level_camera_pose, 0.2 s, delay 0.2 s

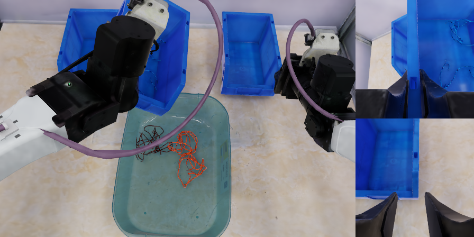R 287 579 455, -2 36 93, 100 6 0, 40. L -108 437 402, -9 30 95, 87 49 -7, 11. Camera 725, 3 87 49, 100 -3 0
R572645364498536593600506500040 L473609351491530595587549493011

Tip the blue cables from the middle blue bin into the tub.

R572645364498537593600506500040 L466605332482524595567574494000
